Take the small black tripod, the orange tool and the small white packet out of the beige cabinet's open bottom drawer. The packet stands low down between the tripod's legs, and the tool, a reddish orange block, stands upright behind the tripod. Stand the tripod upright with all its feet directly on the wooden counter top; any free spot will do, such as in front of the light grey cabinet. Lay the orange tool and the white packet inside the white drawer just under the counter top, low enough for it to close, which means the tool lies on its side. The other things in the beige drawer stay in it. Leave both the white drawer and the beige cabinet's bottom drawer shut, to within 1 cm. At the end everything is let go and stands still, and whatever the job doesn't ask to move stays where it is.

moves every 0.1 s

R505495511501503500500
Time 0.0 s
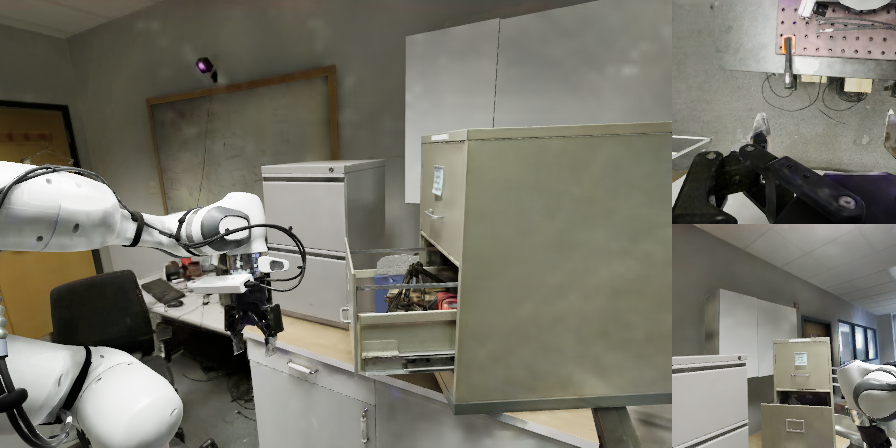C513 R450604403506596472413519546088e381520324

R509490521502505500500
R514484534502509499488
R518480543503511499488
R519479548503512500490
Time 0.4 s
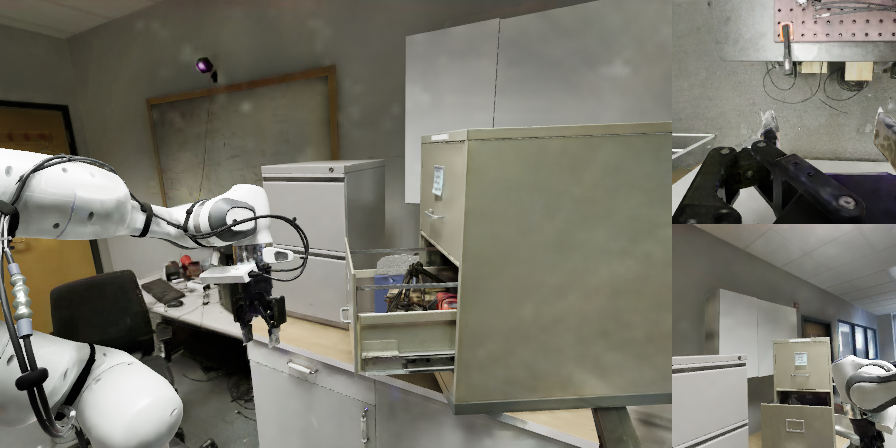C513 R453599410506596474417519552076e384516329

R520480550503513500492
R521480550503513501492
R522480550503513500494
R518484540502511501500
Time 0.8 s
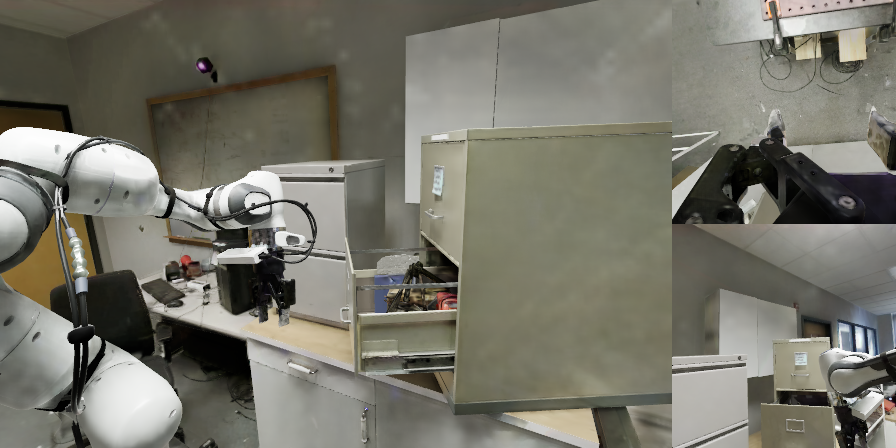C513 R459594422504597476423518561068e391511339

R517484540503511500492
R517482541503511500492
R518479544503512500493
R515482537503510501500
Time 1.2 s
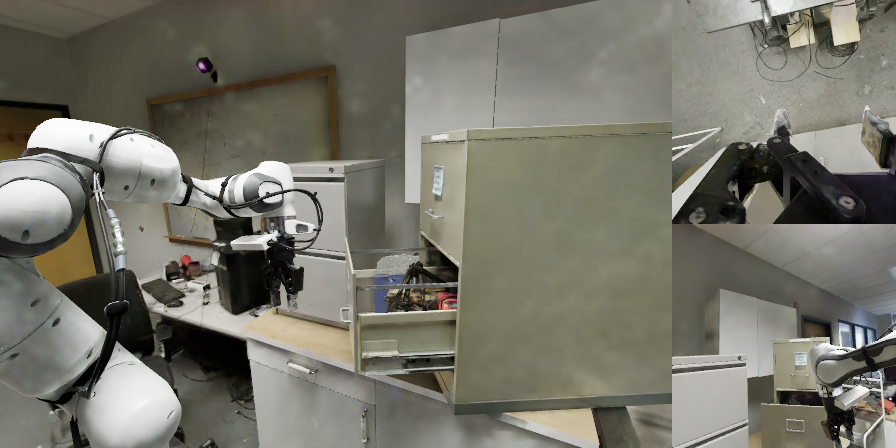C513 R464589433503598479429517568060e396508348

R515482538502511501492
R515482538502512501492
R516479542502512501492
R512482534501510502500
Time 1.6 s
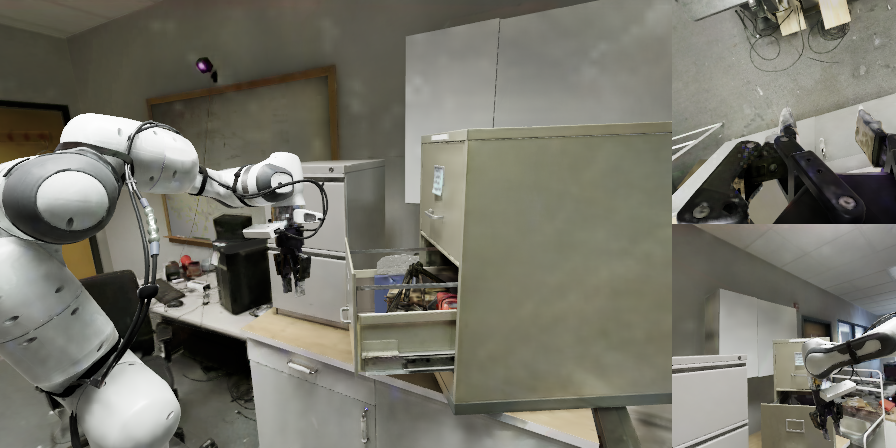C513 R468585443503598482436516575052e401507356

R513481535501510502492
R514480537502511502492
R516478541502513501494
R513481534502510502500
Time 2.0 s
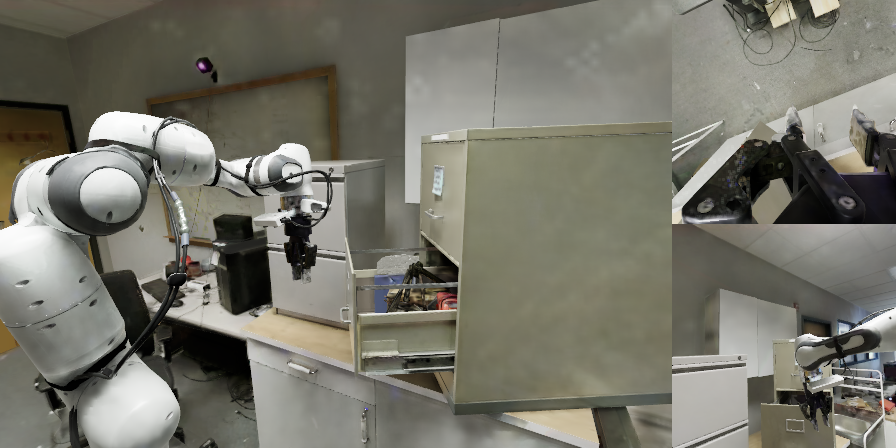C513 R473580453502599484443514581044e407507363

R513481536502511502492
R514481538502511502492
R516478542502512501493
R512482534502510502500
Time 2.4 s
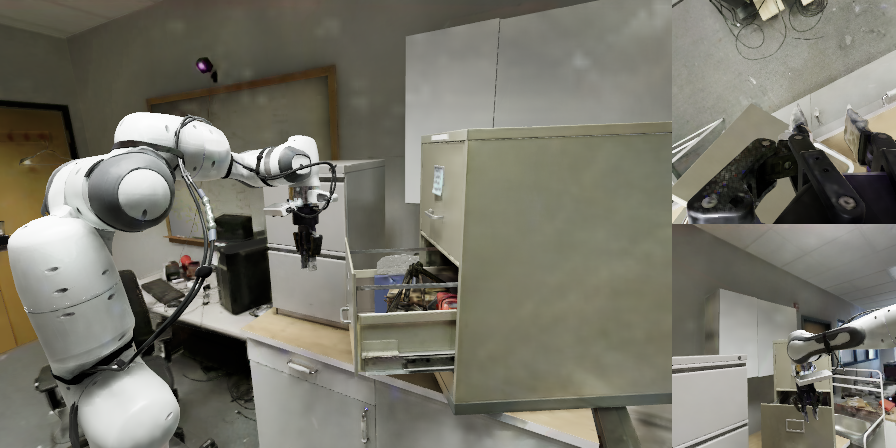C513 R477575463501599486450512586035e413508371

R513481536502510502492
R514480537502511502492
R516477542502512502492
R512481535502510502500
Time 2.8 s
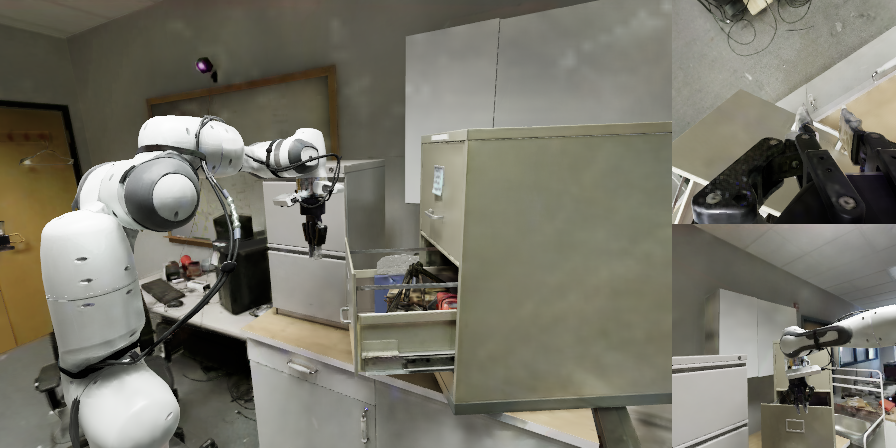C513 R482570473501599489458511590027e419510379

R517482535502511502490
R521482535503513502490
R526480537504514502492
R521483529503511502500
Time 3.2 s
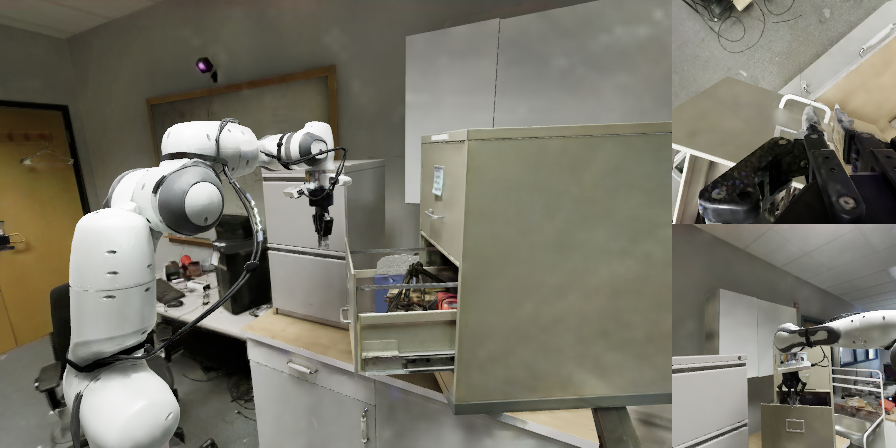C513 R488566482501600491468508594017e425514387

R529487521503512502491
R536490513504514502491
R544490509504516501493
R535491506504513502500
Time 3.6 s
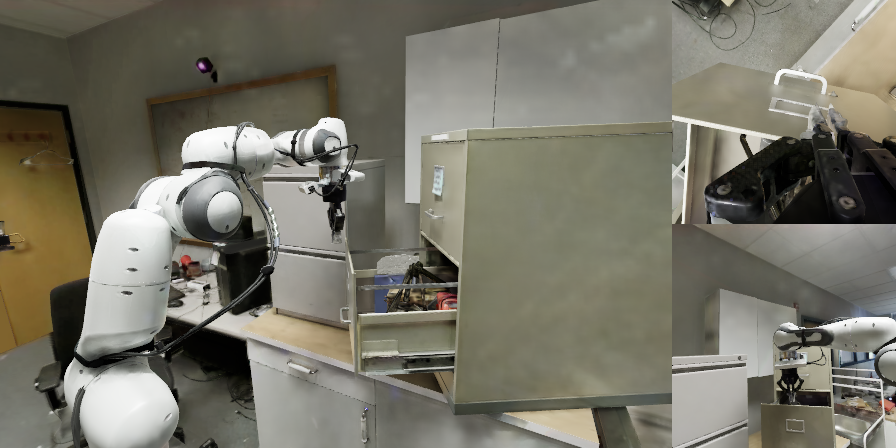C513 R497564486501600494478506597008e431518392

R535496503504513502492
R536501500504513502492
R537503498504513501493
R532516499504511501500
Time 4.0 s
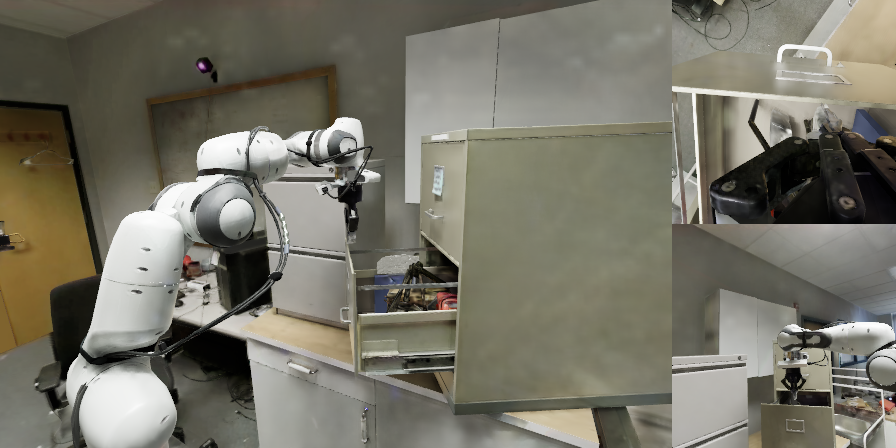C513 R509565484501600497491503600000e437521395

R526527501504509501500
R515523504503506501500
R506530503502504501500
R501534502502503501500
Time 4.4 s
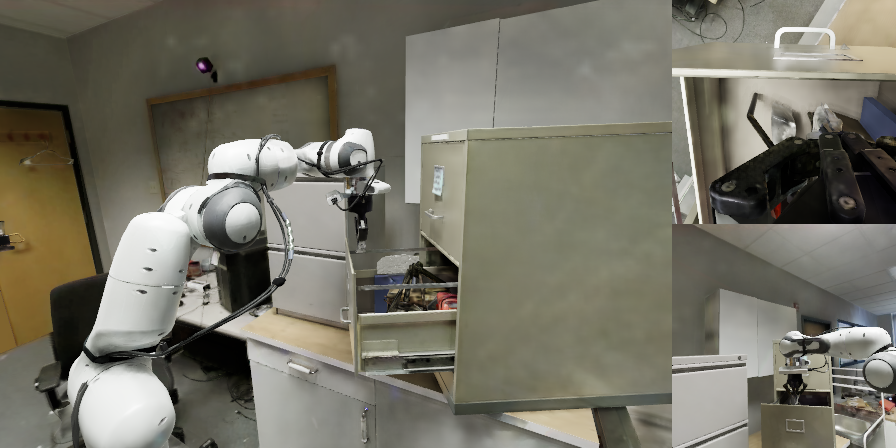C513 R515573485500600498496502600000e439523396

R495530500503503501500
R490524498502502501500
R485512496502502501500
R481503495502502500500
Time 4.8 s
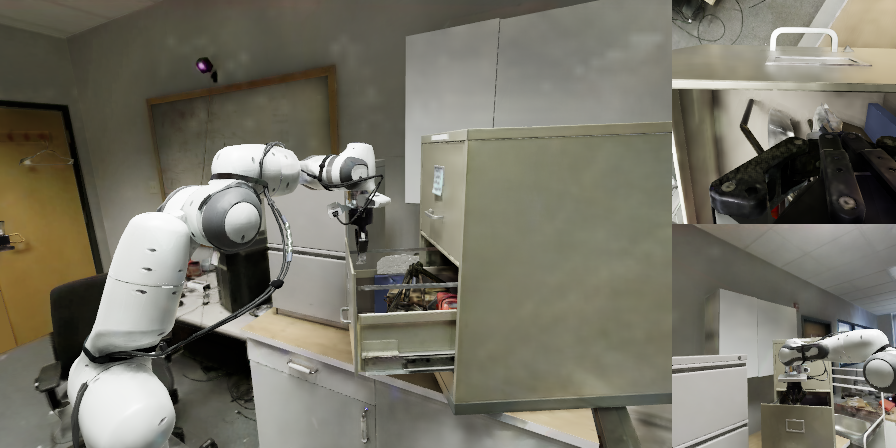C513 R515582486500600497496503600000e439522396

R477496495503502500500
R475495495503502500500
R475495495503502500500
R476497495502502500500
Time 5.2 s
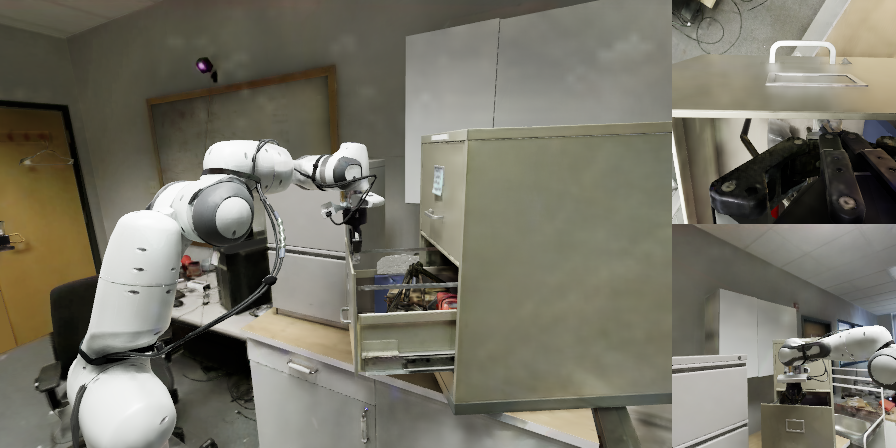C513 R511581486500600498496502600000e436520394

R477498495
R477498495
R471498495
R465498495
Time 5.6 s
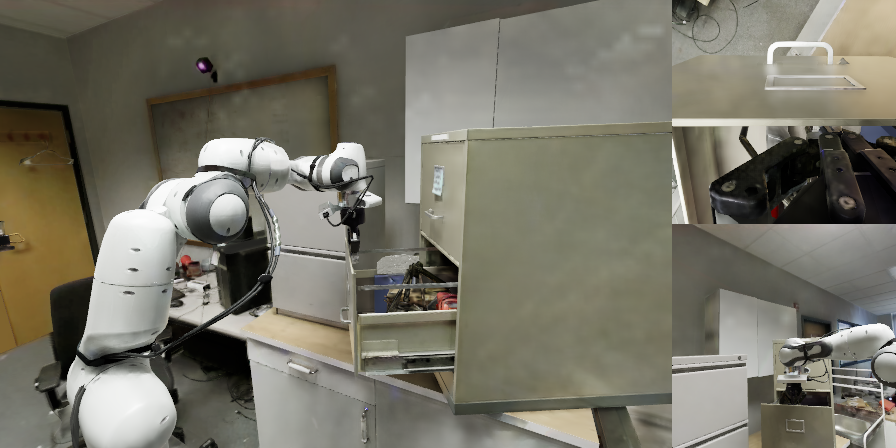C513 R510581486502600500497500600000e434519392

R451499494
R437499494
R425499493
R416498493499500503500
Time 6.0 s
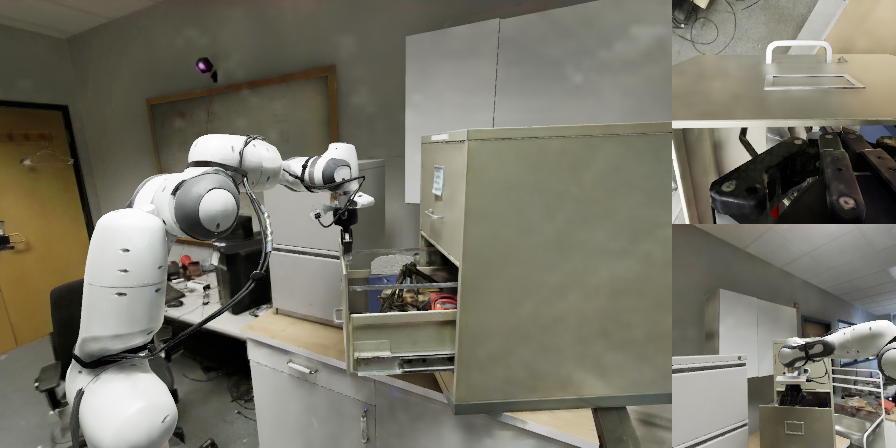C513 R503581486502600500498500600000e430516389

R427498493499500503500
R437498493
R438498494
R440498494
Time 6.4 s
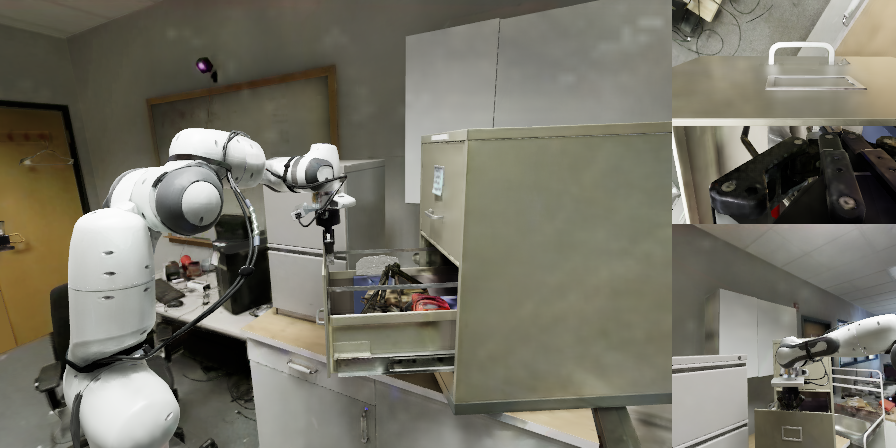C513 R490581485501600499498501600000e424513385

R442498494
R443498494
R445498494
R449498494
